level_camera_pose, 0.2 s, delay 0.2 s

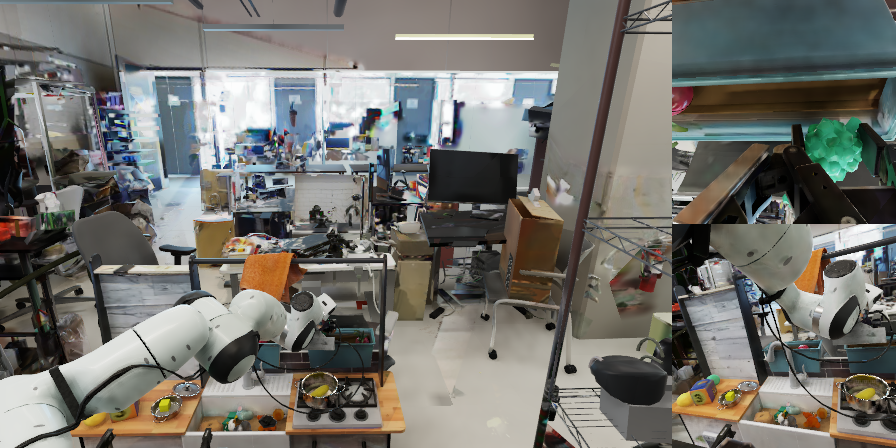R -53 793 1232, 14 74 66, -99 8 12, 44. Camera 1099, 0 28 96, 100 0 0
R487698558514574566401508512044

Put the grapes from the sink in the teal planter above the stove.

R488703559515573567401508512005
